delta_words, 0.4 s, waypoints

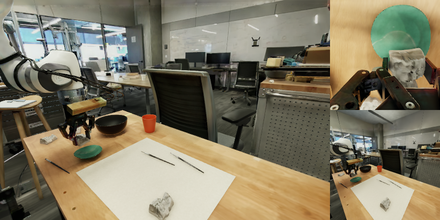R -352 322 605, 2 100 1, -55 2 -83, 50. Camera 387, -1 31 95, 100 2 0

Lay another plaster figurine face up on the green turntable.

R right 22 up 7 near 14 tipnear 1 ccw 8 tipleft 1 close 40
